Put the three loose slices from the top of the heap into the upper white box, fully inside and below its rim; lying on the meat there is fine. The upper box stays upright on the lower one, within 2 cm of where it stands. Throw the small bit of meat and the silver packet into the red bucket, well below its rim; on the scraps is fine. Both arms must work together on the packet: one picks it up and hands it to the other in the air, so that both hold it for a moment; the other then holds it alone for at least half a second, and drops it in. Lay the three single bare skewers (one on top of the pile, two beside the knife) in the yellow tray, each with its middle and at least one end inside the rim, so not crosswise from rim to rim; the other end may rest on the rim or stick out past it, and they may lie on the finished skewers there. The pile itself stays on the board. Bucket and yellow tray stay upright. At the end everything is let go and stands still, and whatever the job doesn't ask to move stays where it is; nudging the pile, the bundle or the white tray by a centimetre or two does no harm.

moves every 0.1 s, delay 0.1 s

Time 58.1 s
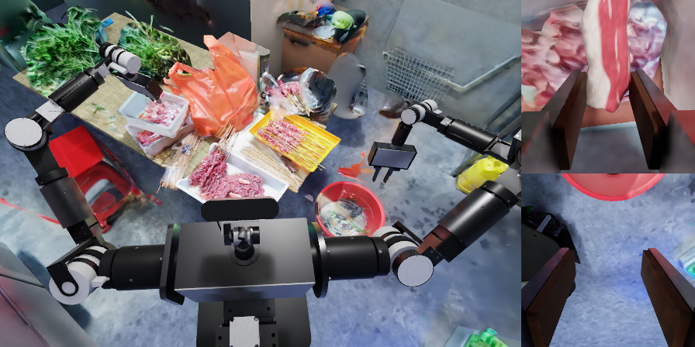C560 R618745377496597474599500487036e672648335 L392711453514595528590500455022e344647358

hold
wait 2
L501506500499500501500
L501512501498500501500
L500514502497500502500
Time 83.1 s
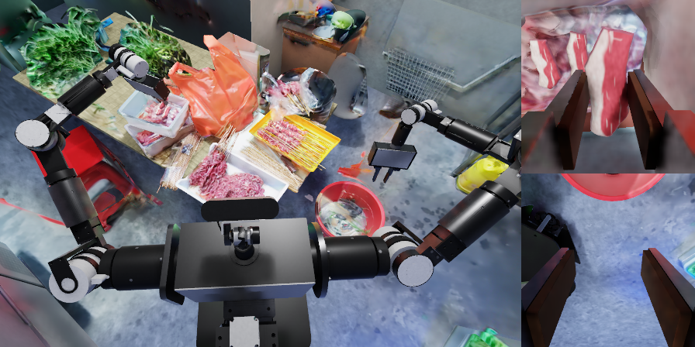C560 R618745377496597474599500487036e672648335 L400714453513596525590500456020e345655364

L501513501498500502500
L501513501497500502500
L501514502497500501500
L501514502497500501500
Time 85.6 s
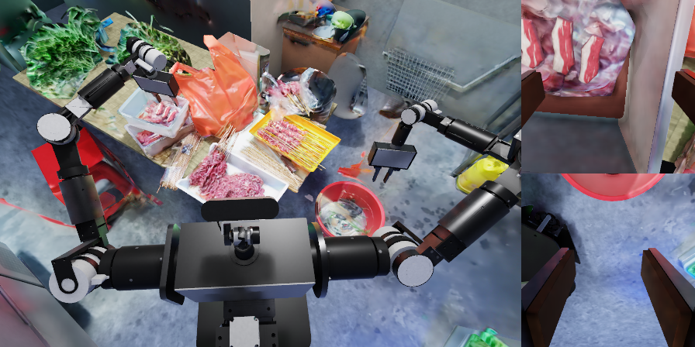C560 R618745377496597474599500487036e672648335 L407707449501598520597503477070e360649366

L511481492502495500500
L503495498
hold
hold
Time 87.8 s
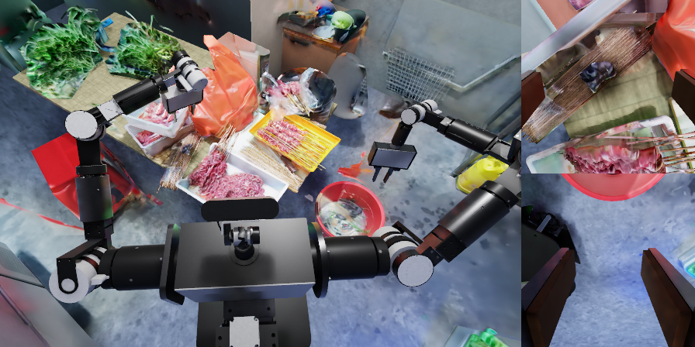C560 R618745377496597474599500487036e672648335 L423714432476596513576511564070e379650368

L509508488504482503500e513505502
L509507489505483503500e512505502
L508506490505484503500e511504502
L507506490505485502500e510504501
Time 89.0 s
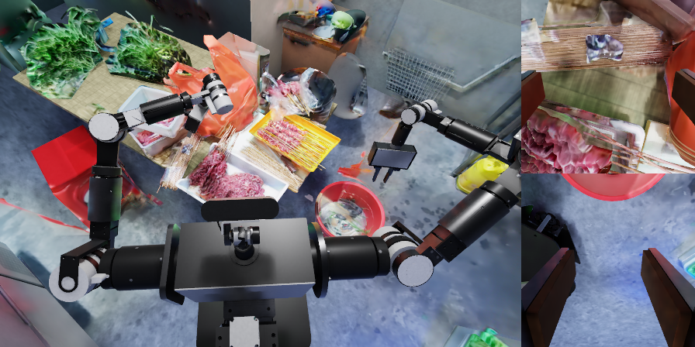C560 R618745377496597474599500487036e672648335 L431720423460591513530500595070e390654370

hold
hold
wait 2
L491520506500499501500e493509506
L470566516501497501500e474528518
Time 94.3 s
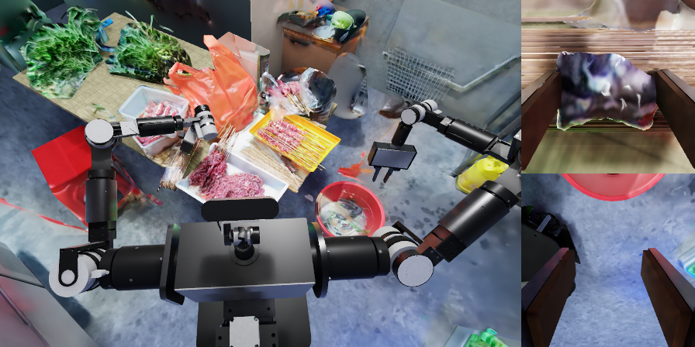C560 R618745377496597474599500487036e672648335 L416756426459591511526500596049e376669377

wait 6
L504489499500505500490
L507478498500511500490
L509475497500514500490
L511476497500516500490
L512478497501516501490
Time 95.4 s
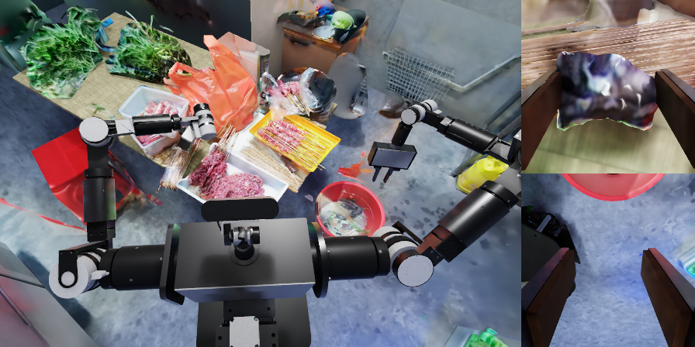C560 R618745377496597474599500487036e672648335 L420747425462591518544500590049e375665376

L511479496501516501490
L511480496501516501490
L512480496501516501490
L512482496501516501490
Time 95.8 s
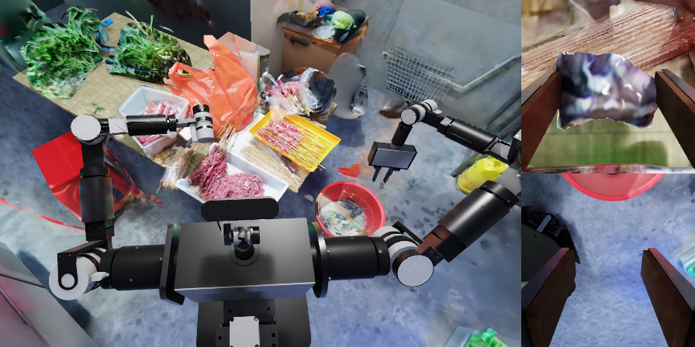C560 R618745377496597474599500487036e672648335 L426738424467590530567500574049e373659373

L512482496501517501490
L513482496501517501490
L513483496502516501490
L512483495502515501490
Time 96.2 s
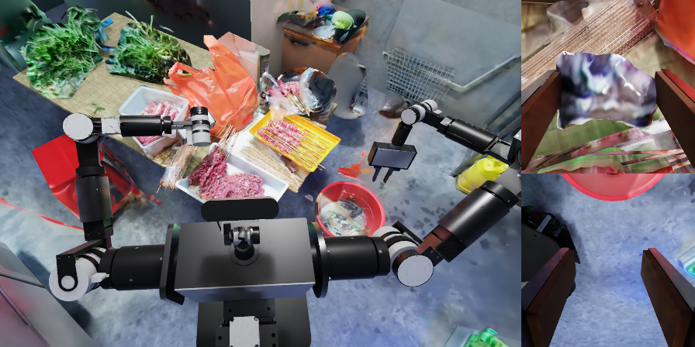C560 R618745377496597474599500487036e672648335 L431731422473588538582500557049e371655371

L512483495502516501490
L512484496502516501490
L512484496502516500490
L513485495503516500490
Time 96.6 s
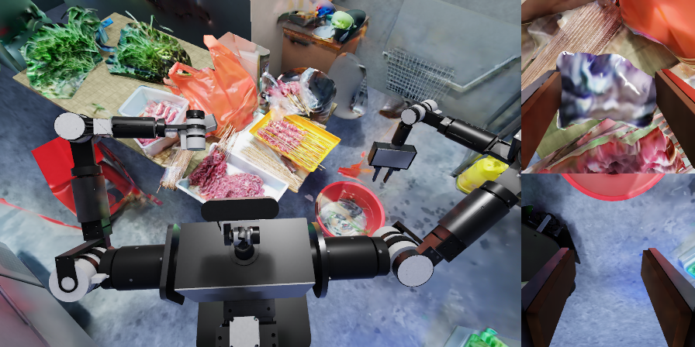C560 R618745377496597474599500487036e672648335 L437724420484587547595500532049e367652369

L512485495503516501490
L512485495503516501490
L512485495503515500490
L512485496503515500490
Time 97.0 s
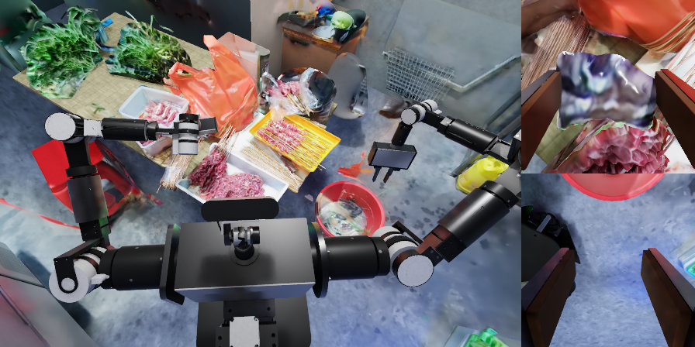C560 R618745377496597474599500487036e672648335 L443717418496584554600500508049e363651367

L512485496504516500490
L512486495504516500490
L512486495504516500490
L512486495504515499490
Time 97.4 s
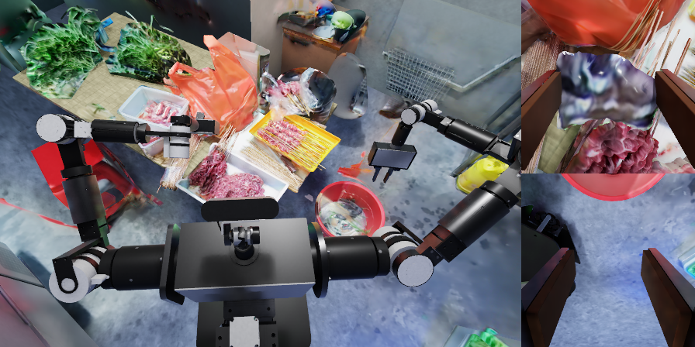C560 R618745377496597474599500487036e672648335 L448712417508581558599500486049e358651366

L512486495504515499490
L512487495504516499490
L512487495504516498490e486512503
L512487495504515498490e486514504
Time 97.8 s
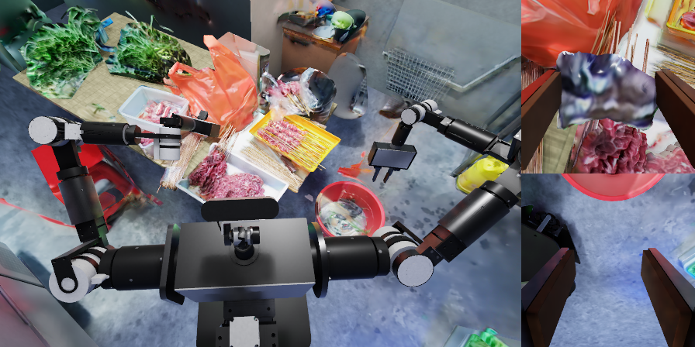C560 R618745377496597474599500487036e672648335 L453706414524577559593500462049e352654366

L512488495504515498490
L512488495504515497490
L512487495504515497490
L512488495504515497490
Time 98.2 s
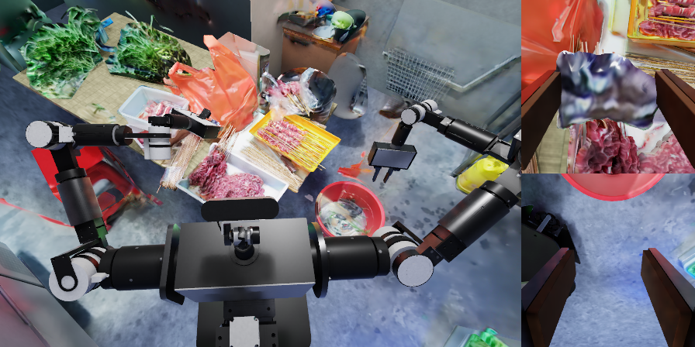C560 R618745377496597474599500487036e672648335 L459700412540572556581500442049e346659367

L512488495504515496490
L511488495504515496490
L511488495503515496490
L511488495503515496490e493523507
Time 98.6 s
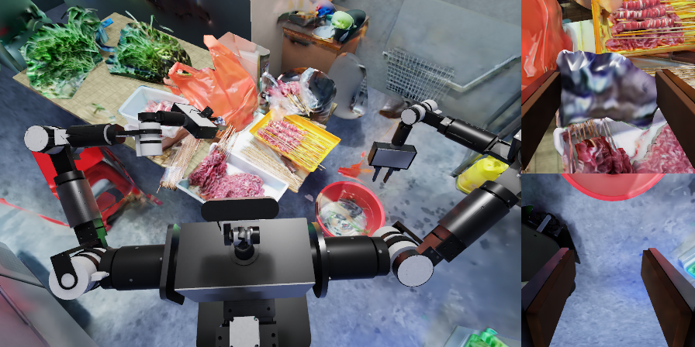C560 R618745377496597474599500487036e672648335 L465694410559565547563500422049e341667368

L511488495503515495490e494524507
L512490495503515495490
L511489495503514495490
L506494498501507497490
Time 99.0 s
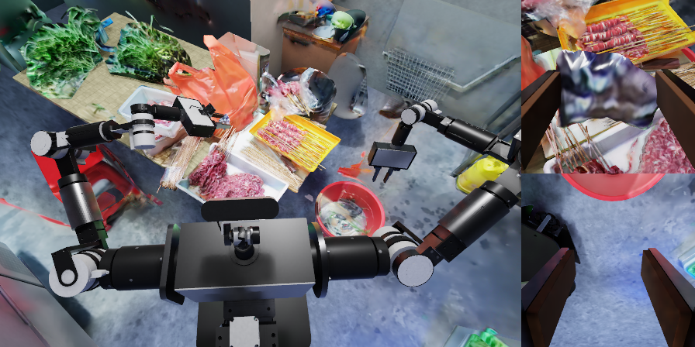C560 R618745377496597474599500487036e672648335 L470690408572559537545500411049e338674370

hold
hold
hold
R495497506e497499504
R480490522503498503500e489497515
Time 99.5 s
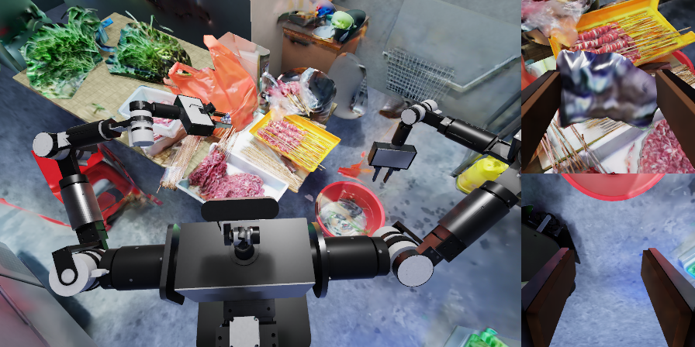C560 R617744378496597474599500487036e669647338 L470690408572559536545500411049e338675370

R459480541506495506500e479496527
R437472555507492509500e468497541
R412466562507489514500e457500552
R391461559507487518500e448505557
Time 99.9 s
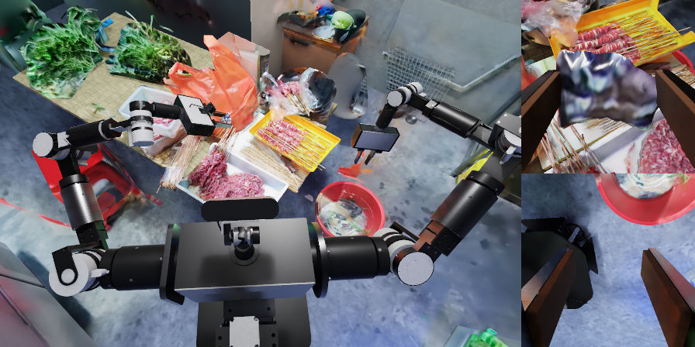C560 R583730403480597484598520502036e653648355 L470690408572559536545500411049e338675370

R372456552506485521500e440512559
R361452539504485525500e434520558
R357449524501485529500e431527553
R368449511498487530500e432532545
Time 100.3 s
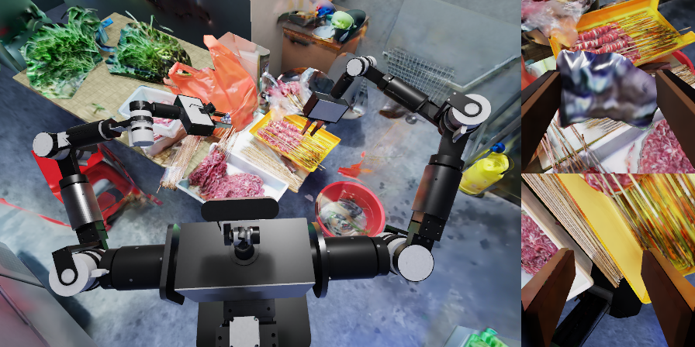C560 R529711415451585480583552521036e629655374 L470690408572559536545500411049e338675370

R381449502495489529500e434534536
R400450497493491527500e439533527
R424459495493493523500e451529518
R448470495495496518500e465522511
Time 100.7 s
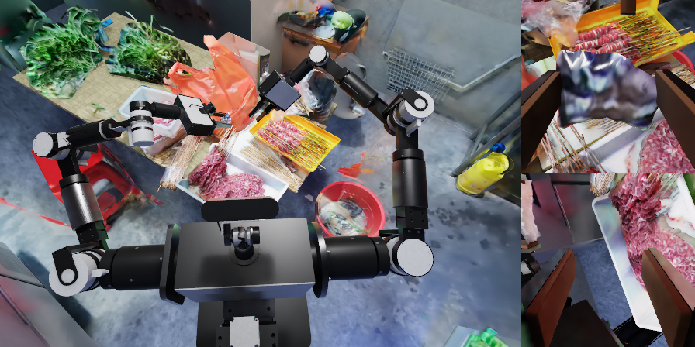C560 R483688413424554463549584523036e603667386 L470690408572559536545500411049e338675370

R471483497496498510500e480514506
R491495499498499503500e491505502
R498499500
hold
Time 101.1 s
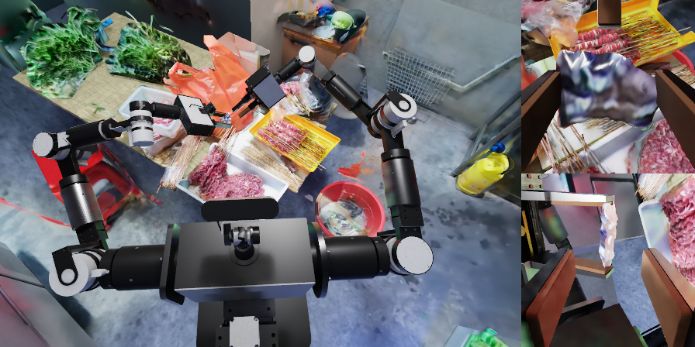C560 R478685412422549461544587521036e596672388 L470690408572559536545500411049e338675370

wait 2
R490506497e496503501
R472516489e488507502
R470517487e487507502
R487509493e493504501
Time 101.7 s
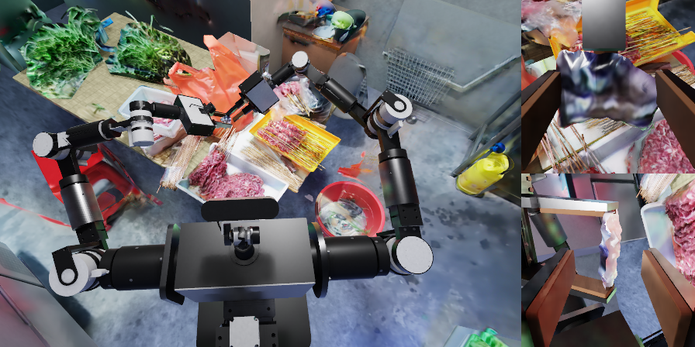C560 R470689408422548461543587521036e594673388 L470690408572559536545500411049e338675370

R498502498
hold
hold
hold
R500500500500500500464
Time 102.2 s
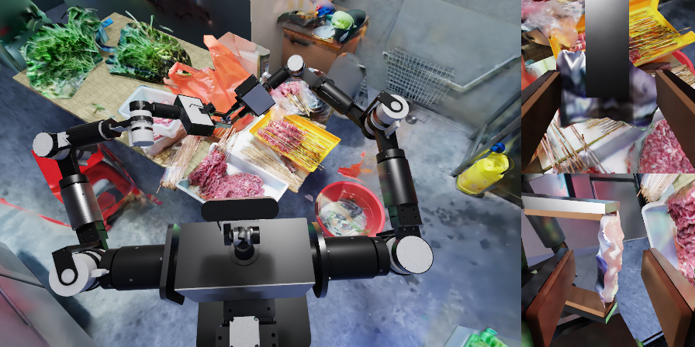C560 R469690408422549461544587521036e593674388 L470690408572559536545500411049e338675370

R500500500500500500464
R500500500500500500487
R499500500501500500494
R499500500501500500494
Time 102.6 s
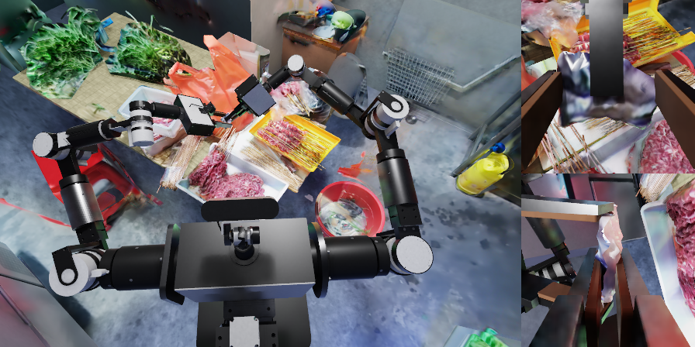C560 R469690408422549461544587521006e593674388 L470689408572559536544501410048e338675370

R500499499500499501494
hold
hold
hold
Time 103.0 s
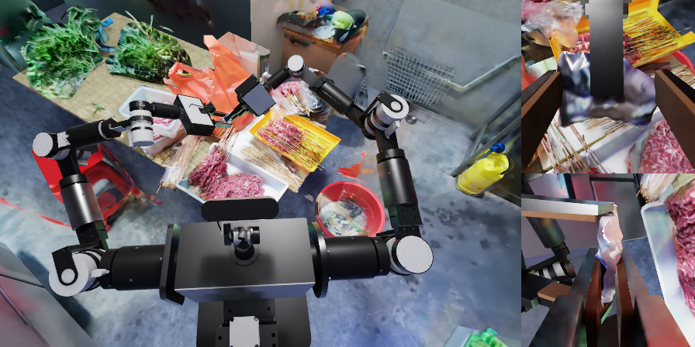C560 R470690408422549461544587521006e593674388 L470689408572559536545501410048e338675370

hold
L500500499500500500526
L500500499500500500526
L500501500499500500511
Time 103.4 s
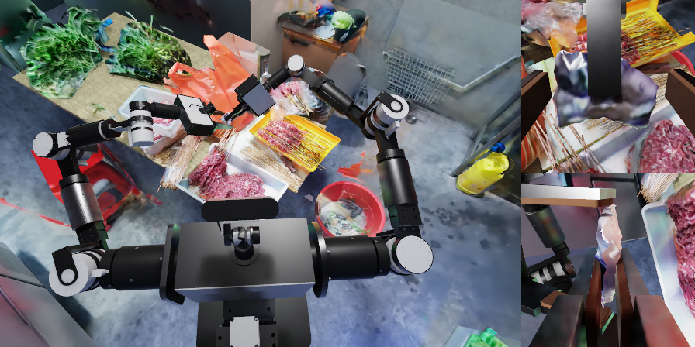C560 R469690408422548461543588522006e593674388 L470690408572559536545500410074e338675370

hold
hold
hold
L494491498
L489482495
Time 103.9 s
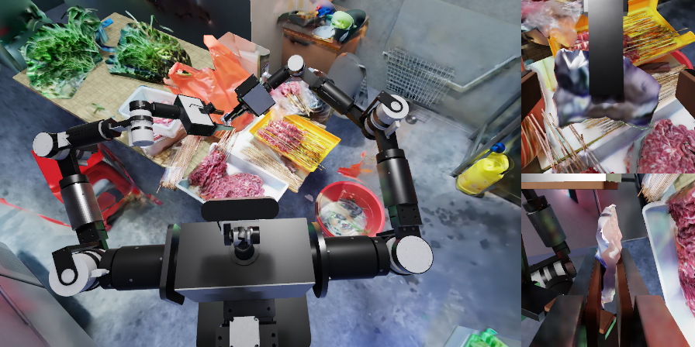C560 R469690408422548461543588522006e593674388 L469688407572559536544500410074e337674369

L483470492
L477460490
L477457491
L478457491
